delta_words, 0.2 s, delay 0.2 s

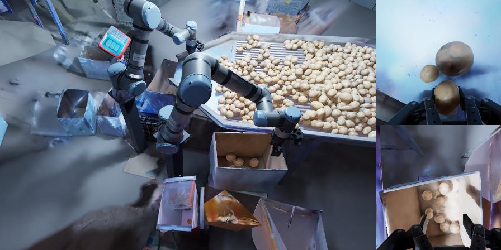R 459 1113 655, 0 100 0, -12 0 -99, 68. L 24 1194 1497, 0 100 0, -40 0 -92, 41. Camera 1203, 0 80 59, 100 0 0

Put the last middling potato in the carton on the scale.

R left 66 up 21 away 137 ccw 11 open 1 L left 78 up 84 near 40 tipaway 0 close 41
